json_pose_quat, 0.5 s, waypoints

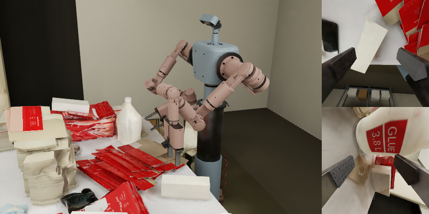R 340 -200 107, 91 -8 -40, 39 -11 91, 82. L 420 418 182, -2 2 -100, 0 -100 -2, 82. Camera 947 1676 941, -32 -88 -34, -94 34 0
{"right": {"position": [0.340, -0.200, 0.107], "rotation": [0.389, 0.640, 0.540, 0.383], "gripper": 0.082}, "left": {"position": [0.420, 0.418, 0.182], "rotation": [0.012, -1.000, -0.001, 0.009], "gripper": 0.082}}

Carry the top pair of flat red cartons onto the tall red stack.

{"right": {"position": [0.327, -0.175, 0.114], "rotation": [0.375, 0.586, 0.572, 0.436]}, "left": {"position": [0.418, 0.419, 0.180], "rotation": [0.012, -1.000, -0.002, 0.009]}}
